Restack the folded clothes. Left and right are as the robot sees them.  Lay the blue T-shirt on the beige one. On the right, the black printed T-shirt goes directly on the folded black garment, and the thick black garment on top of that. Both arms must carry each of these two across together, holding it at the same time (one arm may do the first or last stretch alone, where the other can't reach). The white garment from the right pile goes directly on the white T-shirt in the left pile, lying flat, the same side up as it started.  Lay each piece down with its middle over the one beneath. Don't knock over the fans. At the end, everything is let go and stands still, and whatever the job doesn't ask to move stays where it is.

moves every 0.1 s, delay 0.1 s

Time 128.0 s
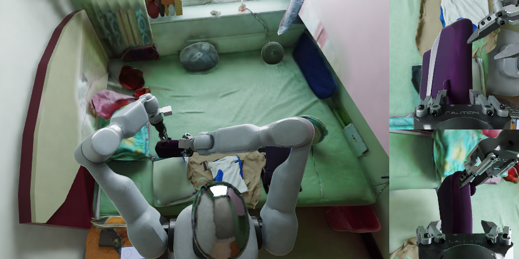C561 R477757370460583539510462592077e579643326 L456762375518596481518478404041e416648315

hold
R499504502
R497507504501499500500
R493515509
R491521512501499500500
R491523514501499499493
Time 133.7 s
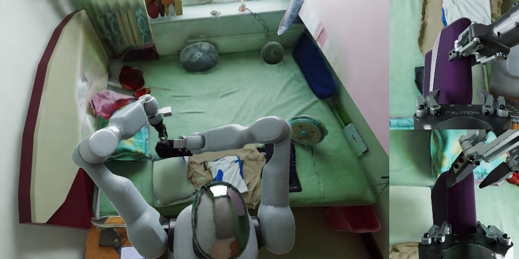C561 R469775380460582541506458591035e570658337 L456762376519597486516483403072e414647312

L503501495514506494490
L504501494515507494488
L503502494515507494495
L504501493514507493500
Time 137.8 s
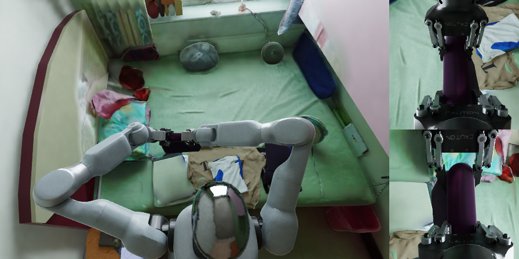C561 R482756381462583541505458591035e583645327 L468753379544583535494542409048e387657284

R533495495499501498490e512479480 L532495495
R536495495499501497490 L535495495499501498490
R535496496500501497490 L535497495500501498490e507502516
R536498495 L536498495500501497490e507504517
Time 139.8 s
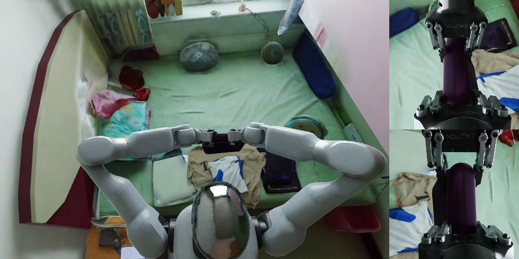C561 R543752377476588541501458591035e611630295 L530750375556576533497542409048e412656317

R538499499500502498490e521507481 L537500499499501498490
R537499499500502498490 L536500499499501497490
R537499499500501498490 L536499500500501497490
R537499500500501498490 L536499500500501497490
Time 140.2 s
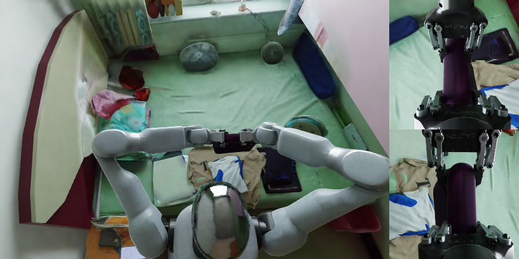C561 R557751376479589541501458591035e617632288 L543750375559574532497542409048e420657324

R538499500500502497490 L537499500500501497490
R538499499500502497490e517509482 L537499499500501497490
R538498499e518511481 L537499500500500497490e529503512
R537499499500502498490 L537499500500500497490e529504511
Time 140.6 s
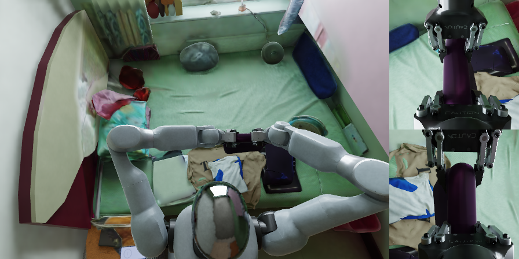C561 R574751376483589541500458591035e623634280 L560750374562572531498542409048e432660330

R538498500500502498490 L537499501500501497490
R538498500500502498490e515512483 L537499500500501497490
R536498500500502498490e517515484 L535499500500501497490
R530499500 L529500500
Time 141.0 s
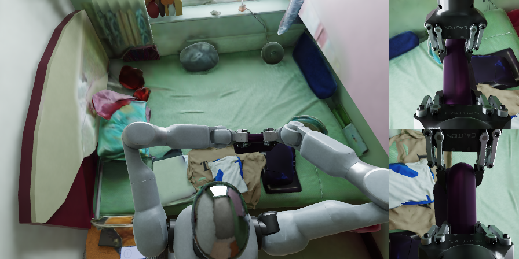C561 R587751376486590541499458591035e628637274 L573750374565570531498542409048e443662334

R521499501500502499490 L520499501500500498490
R517499500 L517499501e509510505
R517499500500501499490e513515490 L516499500499500498490
R516499500e515518490 L515499500
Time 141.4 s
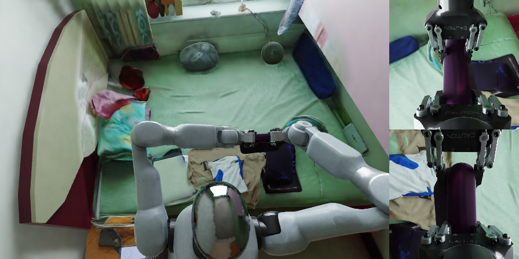C561 R597750375489590541499459591035e631639270 L583750374566568530499542409048e450665337

R512499501 L512499501
R510499501501501499490 L510499502
R508499501 L507500501
R507499501e510515495 L506500501500500499490
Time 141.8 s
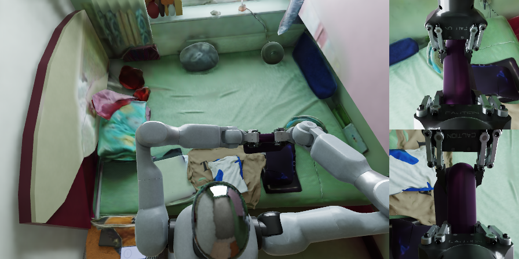C561 R601750375489590541499458591035e635643267 L587750374567568530499542409048e453667338

R507500500e513519494 L507500501
R507500501 L507500501
R507499501 L507499501500500499490
R505499500 L504500501
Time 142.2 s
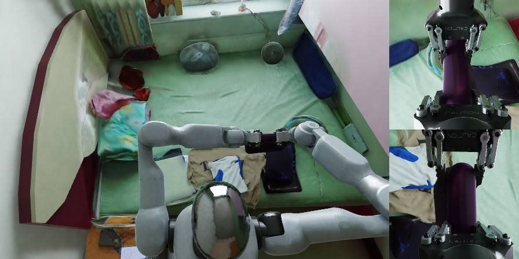C561 R604750375490590542499458591035e638648265 L590750374567567530499542409047e455667338

R502500500e504507499
Re504507500
hold
hold
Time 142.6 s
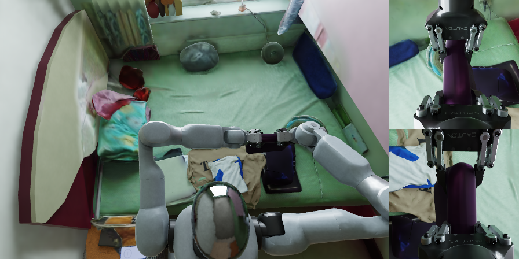C561 R604750375490590542499458591035e639650265 L590750374568567530499542409047e456668338

hold
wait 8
L500500500500500500516
L500500500500500500516
L500500500500500500514
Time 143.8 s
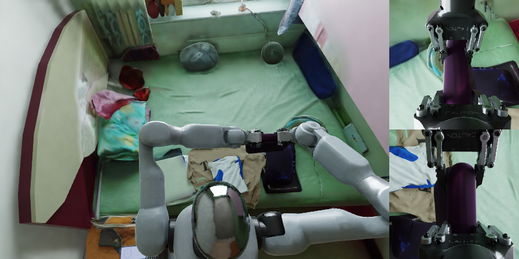C561 R604750375490590542500458591035e639650265 L591750374568567530499542409053e456668338

L499502498500500500505
L499501498
L500502497
L500501498
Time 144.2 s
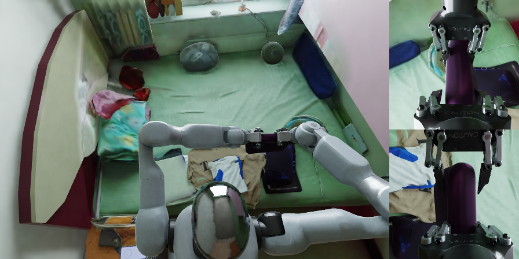C561 R604750375490590542500458591035e639650265 L591750375568566531500542409062e455668338

L499500498499501500513
L498499498499501500513
L494496499500500500509
Re506511499 L491493497
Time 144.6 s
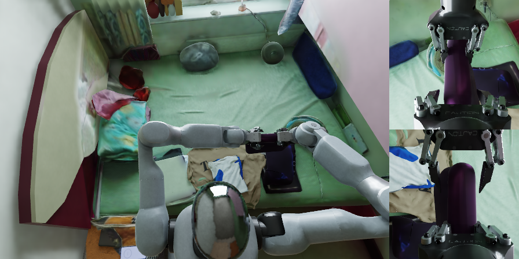C561 R604750375490590542500458591035e639650264 L590750374568567530499541409073e454667338

Re507514499 L483488494
L476484492
R504500503 L472485489
R508502505 L470489484
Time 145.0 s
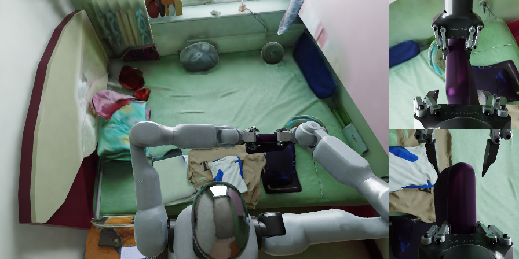C561 R604750375490590542499458591035e641653264 L582745372568566530500542409074e447664336

R508502504e509518500 L477493485
R513504508500500501490e511523500 L478500482500500500492
R517506513501499502490 L475505478500500500492
R520506512 L477507479500500501494e482491491
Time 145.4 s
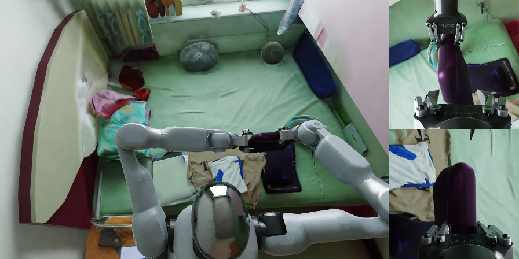C561 R608751378488590542499458591035e643657265 L572742365569566530500542409070e436662333

R524507513501500501490 L480512479500500501492e488492492
R527509517501499502490e508520505 L480516477500501500494
R533510519501500502490e507520508 L478521474
R521506511 L487513483
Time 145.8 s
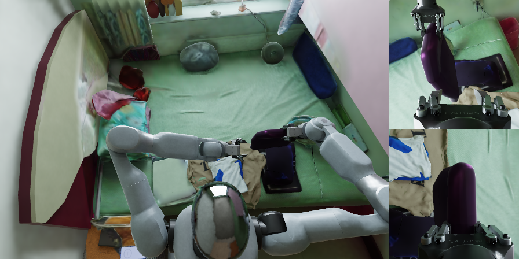C561 R617754385485589543497456590035e644661268 L564747357569566530500542409062e430660330

R521506511501501502490 L488513482500500501493
R525509516501499503490 L484515480501500500493e493498496
R535511518501500502490 L479522472499500500495e490501496
R526508511 L486513483
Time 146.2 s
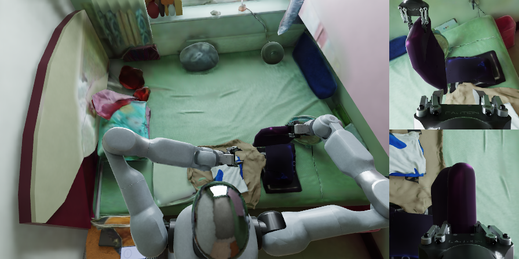C561 R625756391481587545497454589035e644663272 L558753349569566531500542409056e426662329

R524508511500501501490 L488514483499500501494
R526509515501499502490 L486517482500500500494
R536511518501500502490e499512519 L482523475
R527508510e501511511 L489515484
